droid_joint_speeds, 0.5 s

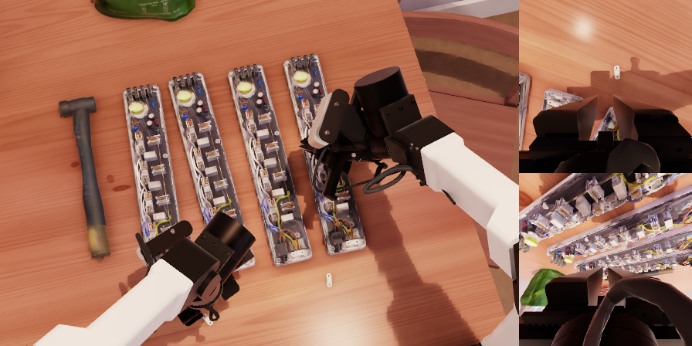R joints 13 99 61 -18 -27 -38, 380 -129 108, 36 57 -74, -85 53 0, 7. L joints -49 103 65 -50 -2 -75, 207 69 47, 4 0 -100, -37 93 -2, 19. Camera 29 30 1113, 31 -7 -95, -23 -97 0

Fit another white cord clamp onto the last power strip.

[0.00, 0.00, 0.00, 0.00, 0.00, 0.00, 0.93, 0.02, 0.06, -0.06, 0.05, 0.03, -0.12, 0.77]
